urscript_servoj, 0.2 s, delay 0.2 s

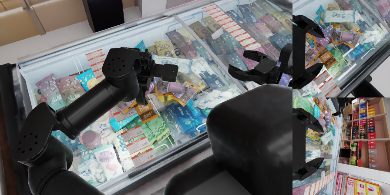R joints 23 -8 -46 -161 -25 63 38, 373 -329 171, 93 26 -26, 27 -96 0, 94. L joints -81 32 -80 -109 -5 36 -85, 430 5 76, -1 -19 -98, -76 64 -12, 94. Camera 55 204 757, 46 -23 -86, -45 -89 0
servoj([0.3940, -0.1431, -0.8079, -2.8062, -0.4444, 1.0950, 0.6603]) # right
rq_move(0) # right
servoj([-1.4137, 0.5513, -1.4030, -1.9106, -0.0862, 0.6257, -1.4776]) # left
rq_move(0) # left

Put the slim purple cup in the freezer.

servoj([-1.4630, 0.4140, -1.4484, -1.8183, -0.0659, 0.5860, -1.4431]) # left
